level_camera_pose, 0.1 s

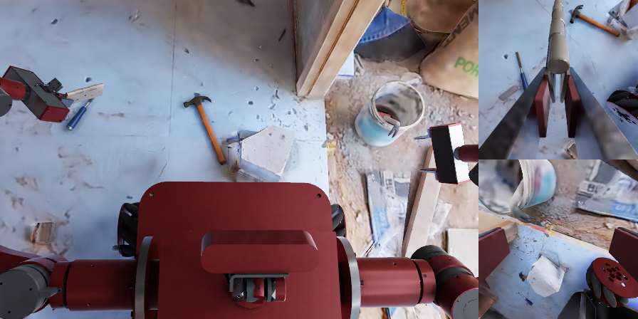R 622 1155 342, -17 95 27, 21 30 -93, 92. L -416 1087 457, 35 90 25, 71 -8 -70, 11. Camera 1479, 6 96 26, 100 -6 0
R655789335483595527521530407092 L396772364535590525571492430011

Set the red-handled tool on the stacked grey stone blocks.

R658787342500596526550523417092 L396772364535590525571492430000
